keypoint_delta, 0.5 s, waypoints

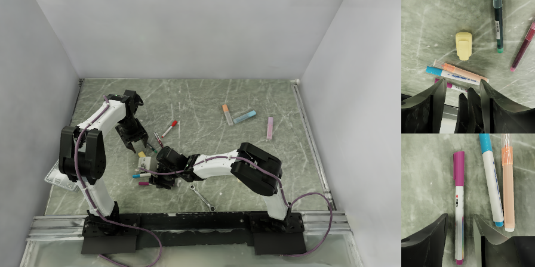R -138 943 343, -71 70 1, 1 0 100, 32. L -221 882 469, 0 100 0, 83 0 55, 41. Camera 968, 3 85 52, 100 -3 0

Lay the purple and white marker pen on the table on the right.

R506507498501502534501502470 L489470507483500506516500491
